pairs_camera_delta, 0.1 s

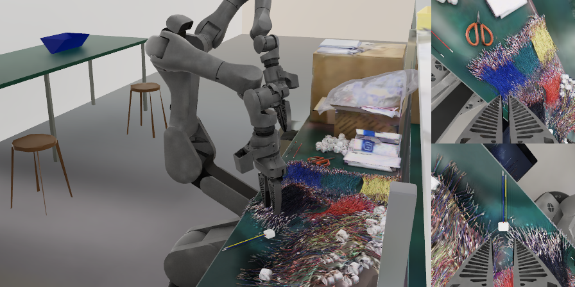R 165 184 1496, 13 90 41, -43 -33 84, 42. L 272 -60 1955, 22 97 -6, 42 -15 -89, 11. Base. Camera 797, 0 -94 -34

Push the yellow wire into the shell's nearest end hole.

done
